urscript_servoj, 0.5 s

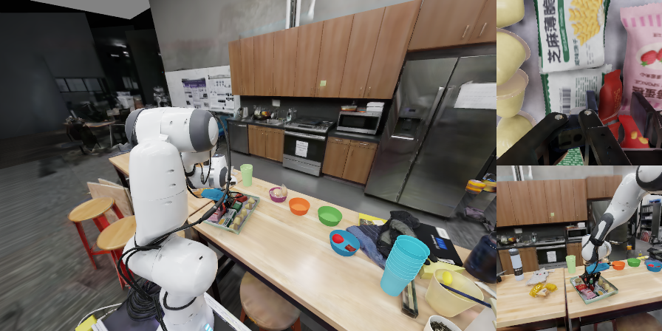R joints 11 9 14 -140 -5 150 22, 439 213 44, -1 0 -100, -12 99 0, 36. Camera -127 -335 701, 75 49 -44, 52 -85 -5
servoj([0.1977, 0.1588, 0.2413, -2.4422, -0.0916, 2.6187, 0.3920])
rq_move(150)

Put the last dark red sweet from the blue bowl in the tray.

servoj([0.1357, -0.0471, 0.2312, -2.4530, 0.0048, 2.4330, 0.1801])
